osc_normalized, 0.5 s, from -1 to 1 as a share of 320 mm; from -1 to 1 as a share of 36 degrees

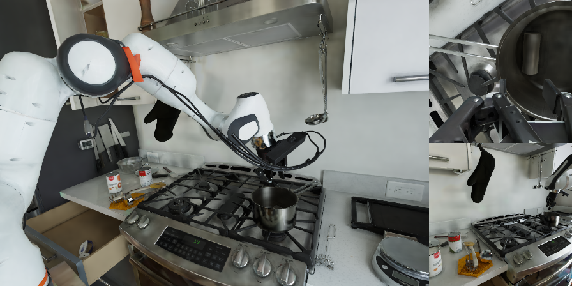R 698 -277 208, 35 -14 -93, -85 37 -38, 47. Camera -3 -559 546, 75 61 -24, 62 -78 -7

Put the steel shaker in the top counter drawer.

[0.001, 0.005, -0.001, -0.002, -0.001, 0.007, -0.05]
